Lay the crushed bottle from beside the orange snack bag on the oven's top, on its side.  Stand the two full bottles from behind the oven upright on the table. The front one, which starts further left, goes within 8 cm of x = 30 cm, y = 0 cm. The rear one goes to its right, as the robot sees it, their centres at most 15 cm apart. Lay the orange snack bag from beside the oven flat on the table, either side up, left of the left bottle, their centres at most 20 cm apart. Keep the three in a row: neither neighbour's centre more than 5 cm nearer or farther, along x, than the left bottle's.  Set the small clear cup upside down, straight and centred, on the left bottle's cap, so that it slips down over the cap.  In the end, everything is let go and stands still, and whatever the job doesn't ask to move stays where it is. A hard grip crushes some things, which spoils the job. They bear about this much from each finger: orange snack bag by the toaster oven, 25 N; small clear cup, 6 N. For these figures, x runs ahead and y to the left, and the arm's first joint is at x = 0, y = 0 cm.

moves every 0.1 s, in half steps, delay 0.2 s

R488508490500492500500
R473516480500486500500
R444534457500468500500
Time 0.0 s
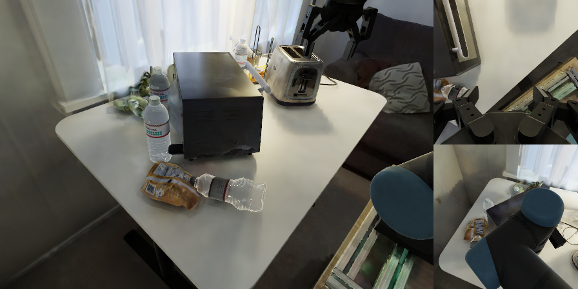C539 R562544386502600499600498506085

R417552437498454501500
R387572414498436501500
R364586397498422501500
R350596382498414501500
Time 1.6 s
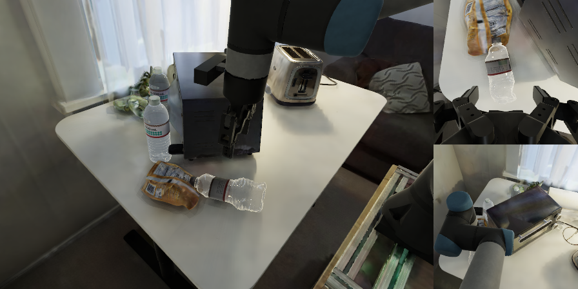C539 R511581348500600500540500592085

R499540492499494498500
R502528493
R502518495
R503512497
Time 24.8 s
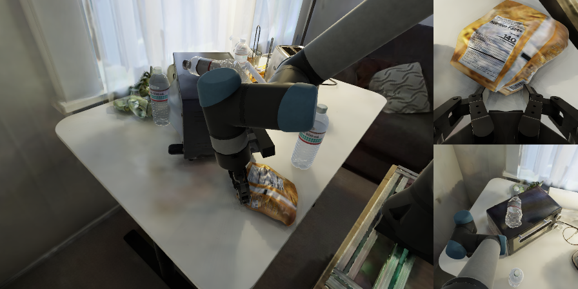C539 R519616347526597504517499401055

R503498503
hold
hold
hold
hold
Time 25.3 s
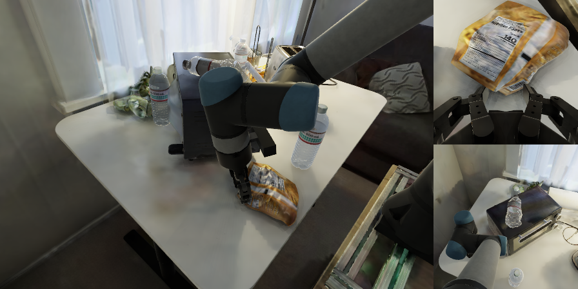C539 R520615348526597504517499401055

hold
R488482496
R477464496
R469442497
R463426497
R484426510501498502460
R508432521500498504460
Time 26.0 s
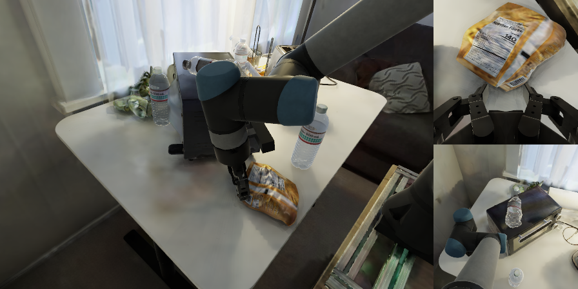C539 R518612348526596504517499401055

R548440544500498506460
R582448566499500509490
R595464572499500509460
R596478571498500507472
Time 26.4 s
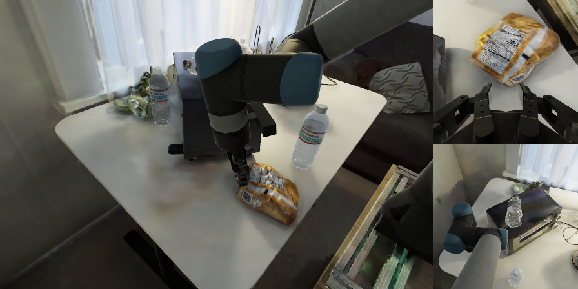C539 R518604350524597504517500402035

R576504557500500504485
R558526541500500504485
R537540525
R522546513
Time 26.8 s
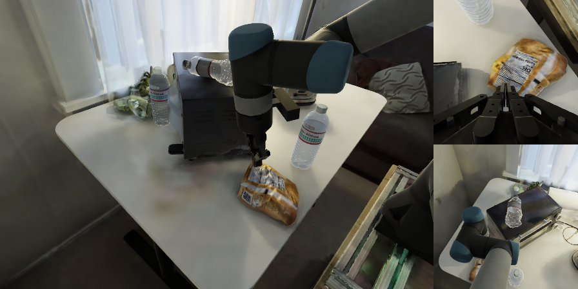C539 R529601359521598504517500402002

R511540507
R505534502
R503524501
R502516499
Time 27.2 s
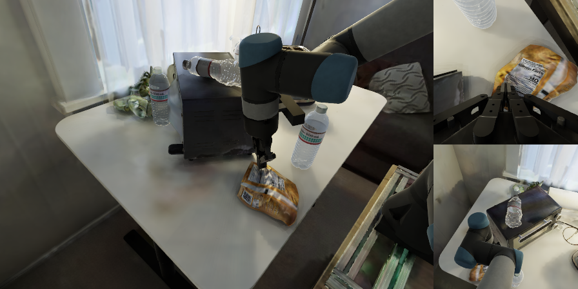C539 R533605361520598504517500402001

R502510499
R502506499
R500504500
hold
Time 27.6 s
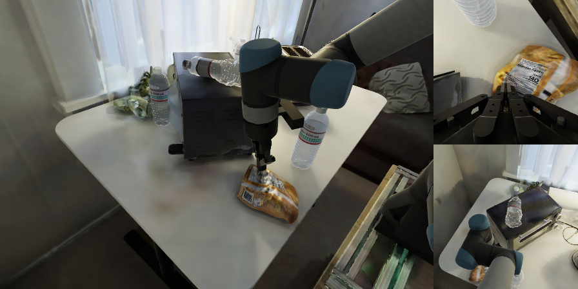C539 R533607361520598504517500402001

hold
hold
hold
hold
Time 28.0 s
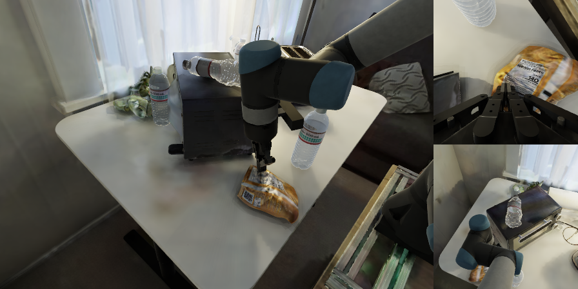C539 R533608361520598504517500402001

R500502500
R500506500
R500506500
R500506500
R500504500
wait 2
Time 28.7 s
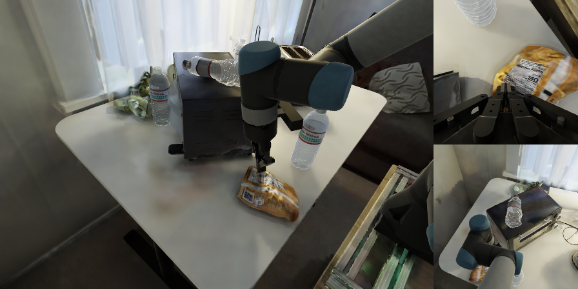C539 R533608361520598504517500402001

hold
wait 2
R500504500
R500506500
R500506500
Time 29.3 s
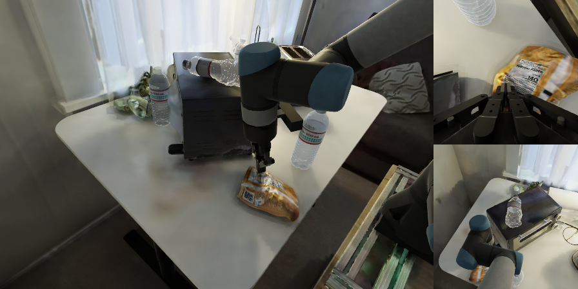C539 R533609361520598504517500402001

R500504500
hold
hold
hold
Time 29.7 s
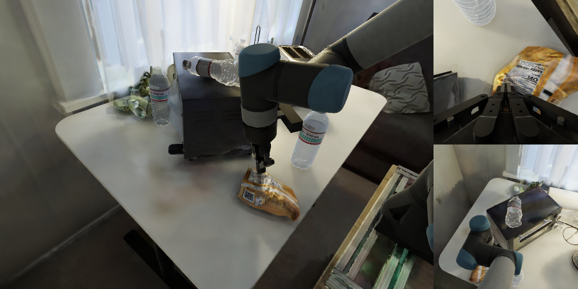C539 R533609361520598504517500402001

hold
R500490500
R500482500
R500476500
R500474500
R498460501
R498446501
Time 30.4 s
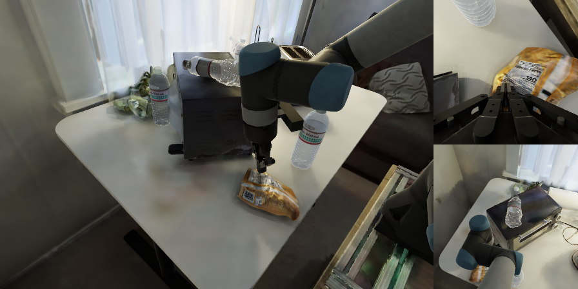C539 R533608361520598503517500402001

R500416496498494501499
R503390490497488503499
R507350491494478507499
R511318494491470510499
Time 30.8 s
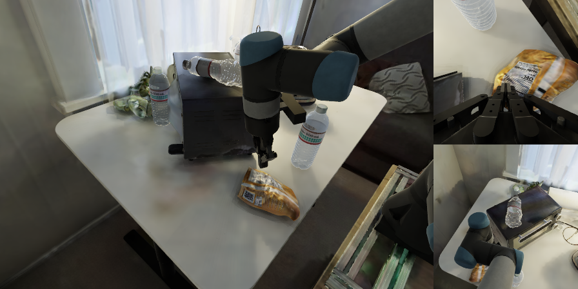C539 R533602361521598503518499402001

R513296517489462510499
R513286540488458513499
R509296576488456513499
R506312604488456513499
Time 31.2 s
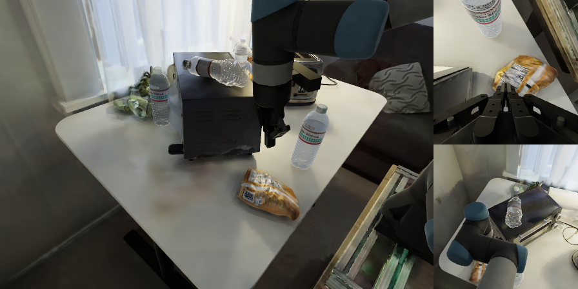C539 R534583361517598502529497404001

R500336640488454513499
R496356668486452514499
R486386693486452514499
R478408708486450514499
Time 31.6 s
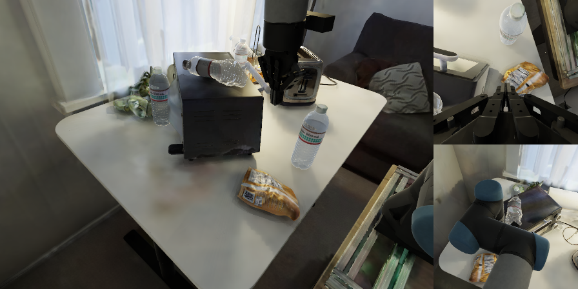C539 R534561372512599499546493412001

R466440719486450514540
R455462725484450514540
R447484728484448514540
R442500730484448514540
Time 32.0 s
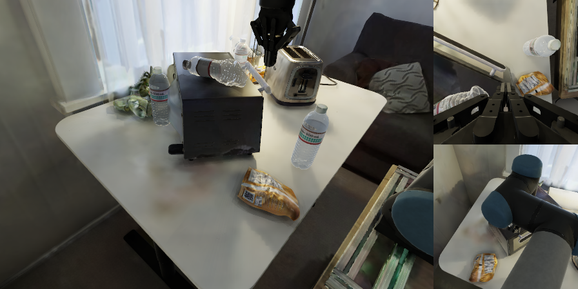C539 R531549396507600495564491424001

R441514728484450514537
R441524728486450514524
R443532728486450514511
R446538729486450514511
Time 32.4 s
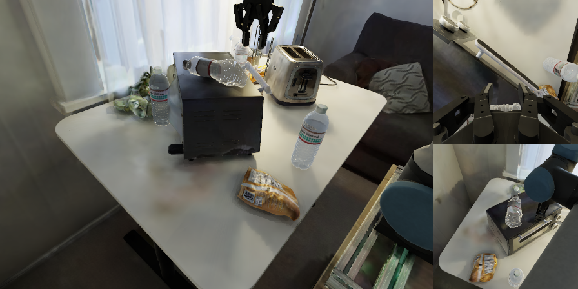C539 R524548424503599489579491440041

R451550725486450514500
R457562720484452514500
R466582698486454514500
R475598675486456514500
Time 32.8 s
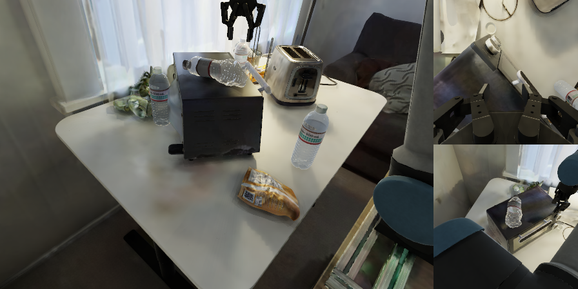C539 R518553451500599484591493458052

R486624637488458513500
R496644606487460511500
R504652569489464510500
R507652542491468510500
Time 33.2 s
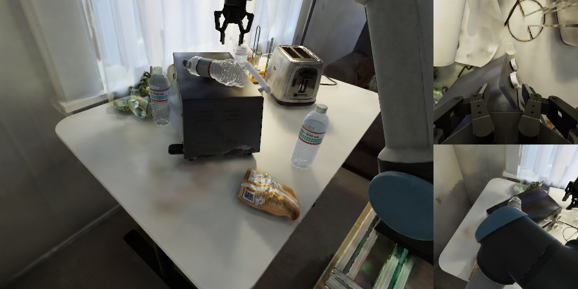C539 R514564473498597478597496476052

R512646521494476507500
R515638507495484504500
R515616501497492503500
R516594496
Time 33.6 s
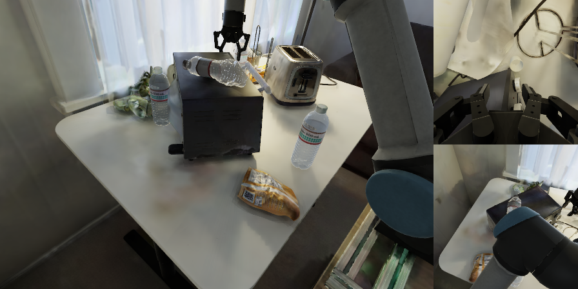C539 R515582479498596473599499490052

R511566496
R509546497
R506528498
R504518499
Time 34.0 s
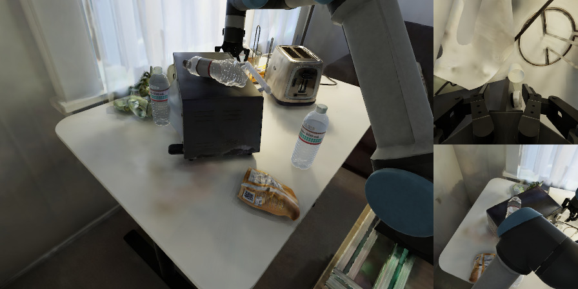C539 R516594479498596473600500492052

R502510499
R502506499
hold
hold
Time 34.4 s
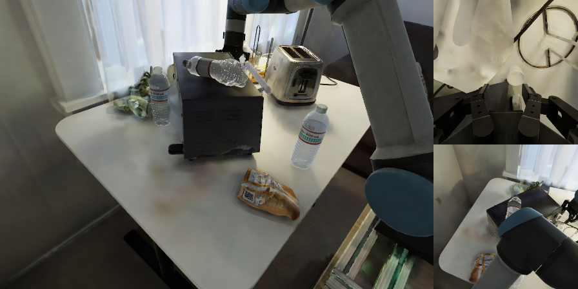C539 R517597479498596472600500492052

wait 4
R509512495500500500495
R516524490500500500495
R526540484500500500495
R532548482
R529554481
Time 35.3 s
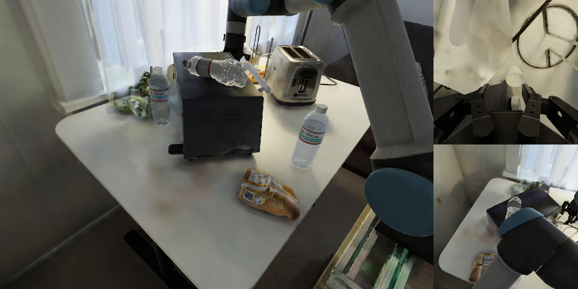C539 R518599478498596472600500492050

R525556482
R519552487
R511548490
R506536493
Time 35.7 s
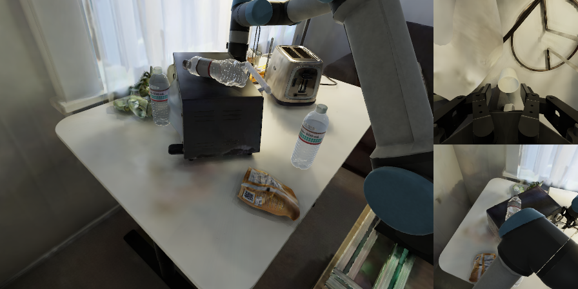C539 R521606476498596472600500492047

R502528495
R501518497
R502510499
R502506499
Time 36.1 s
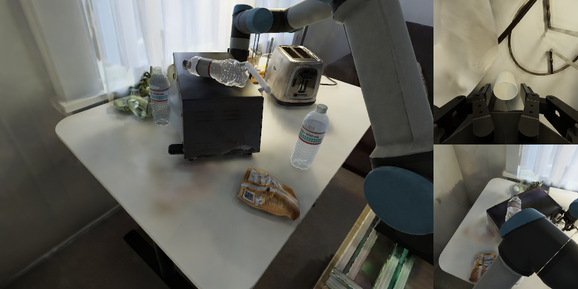C539 R522611475497596472600500492047

hold
hold
hold
hold
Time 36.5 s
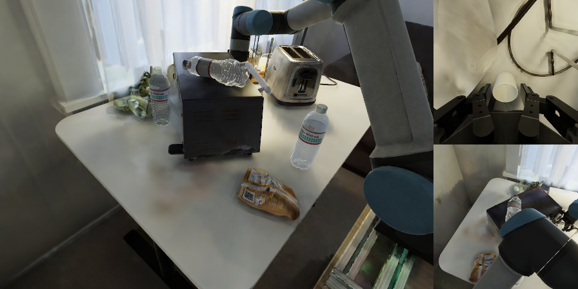C539 R522612475498596472600500492047

hold
R500498500500500500495
R498498501500500500495
R498498501500500500495
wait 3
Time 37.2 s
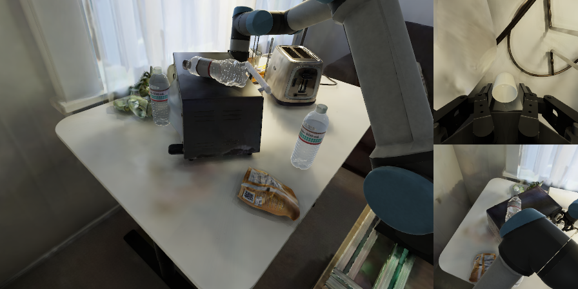C539 R523613475498596472600500492042

R500498500500500500495
R500498500500500500495
R499500498500500500495
hold
hold
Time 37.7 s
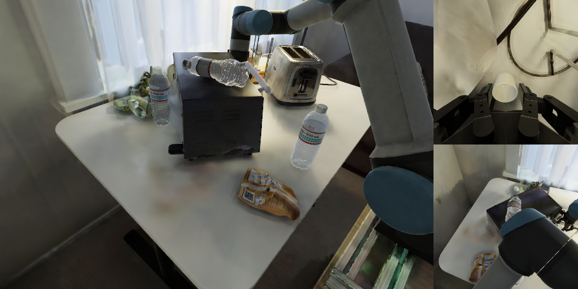C539 R522612475498596472600500492040

hold
R498482505
R495466510
R486436520500488500500
R476412528500478500500
R459370534502462499500
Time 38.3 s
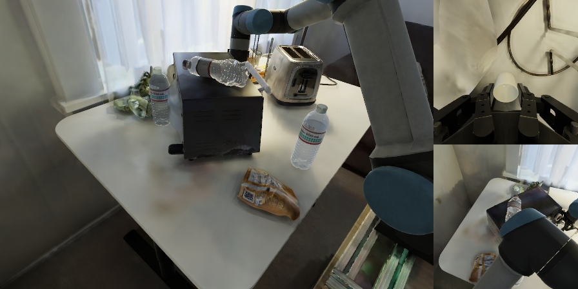C539 R522611475498596472600500492037

R444338538500450500500
R432310529500440500500
R425292521500434500500
R428290501500432500500
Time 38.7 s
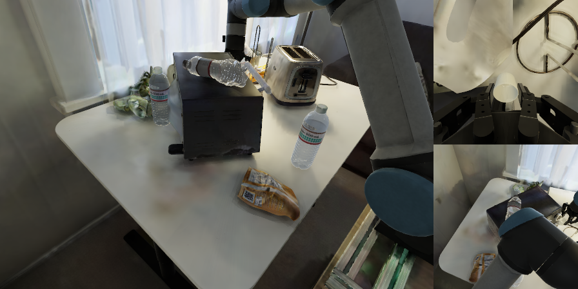C539 R518597480501596472600500505037

R430296483500432500500
R444318457500436500500
R453340436500438500500
R468376414500440500500
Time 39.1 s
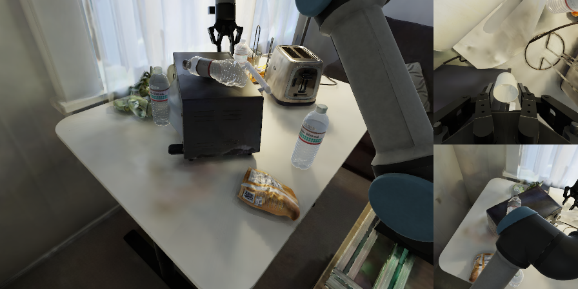C539 R510572481509596474595500532037

R479406397500442500500
R487440390500444500500
R494468385500446500500
R498500401500448500500
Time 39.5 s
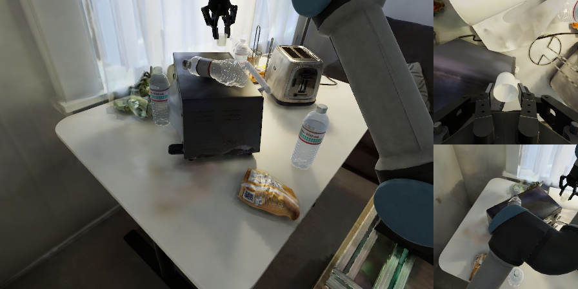C539 R505556472515596477584500555037

R501522415500452500500
R501534438500464500500
R499540458502474499500
R499534475502484499500
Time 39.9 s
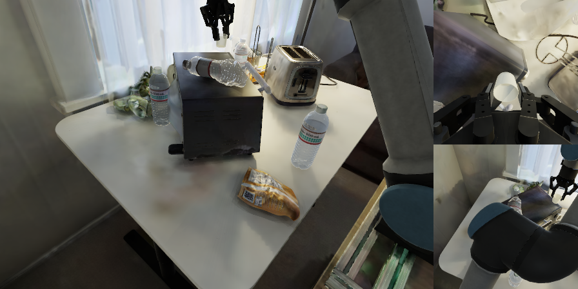C539 R505555460520596480570500571037

R499526485503492501500
R499516492
R499508496
R499502496501498502508
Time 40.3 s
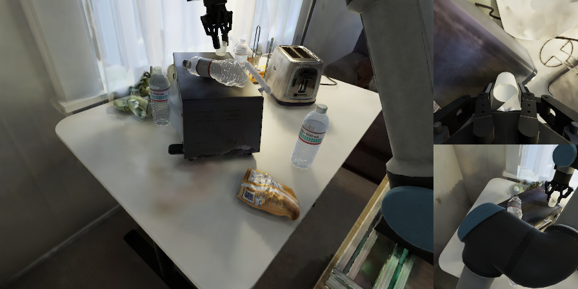C539 R505560456522596482564500577037

R499498496500498500508
R499496496500498500508
R499496498500500500508
R499496498
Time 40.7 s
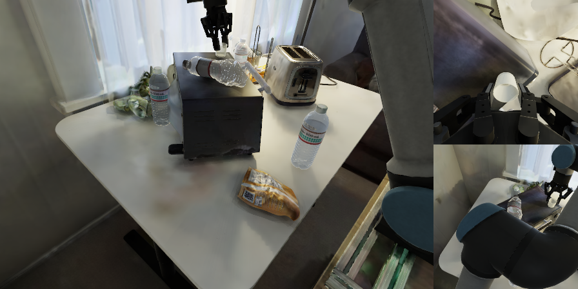C539 R505561456521596482564500577041

hold
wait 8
R500502500509500512500
R498502501516500522500
R499504503531500538500
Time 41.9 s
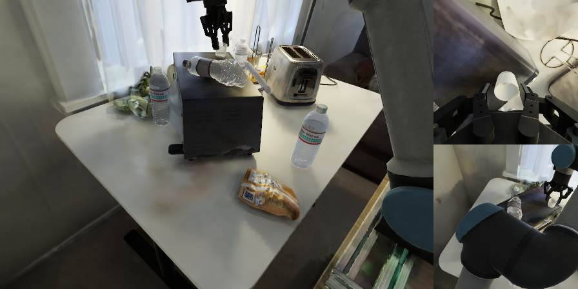C539 R505561456521596483564500577045

R500504504541500549500
R501506504549500559500
R501504504553500564500
R503504503554500565500
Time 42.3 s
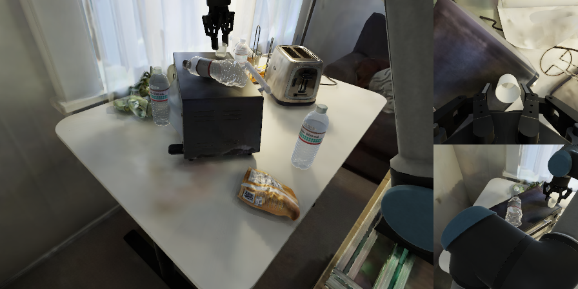C539 R504561456508599493564500577045

R503502503555500567500
R505502502556500567500
R505500502556500567500
R505500502556500567500
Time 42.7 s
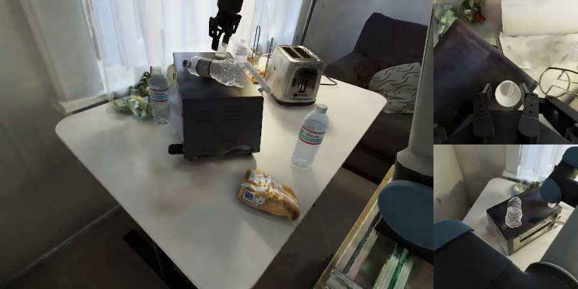C539 R503561457484598513564500577045

R504498500556500567500
R506498500556500567500
R506498500556500567500
R508498497549500559500
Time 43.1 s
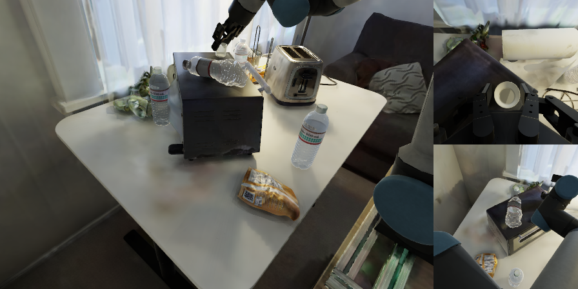C539 R503561457455582537564500577045

R508500497542500551500
R508502497531500538500
R508506497523500528500
R506508498513500519500
